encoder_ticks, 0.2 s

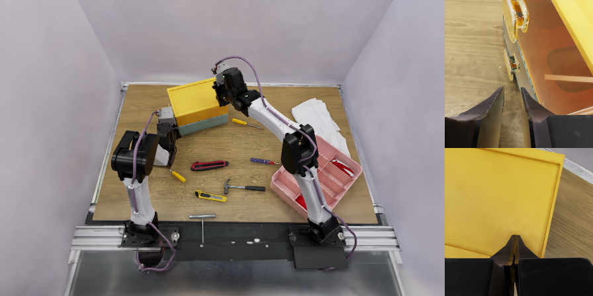R joints 34 136 125 -19 1 0, 545 61 164, 72 47 -52, 55 -84 0, 0. L joints -8 116 40 62 -11 -8, 478 262 52, 97 5 -23, 7 -99 7, 18. Camera -156 50 961, 49 -1 -87, 0 -100 1
2436,3598,3466,1833,2056,2044,0,1953,3365,2501,2757,1918,1962,18

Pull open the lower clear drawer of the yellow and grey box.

2432,3595,3447,1797,2050,2045,0,1962,3366,2511,2744,1940,1965,17
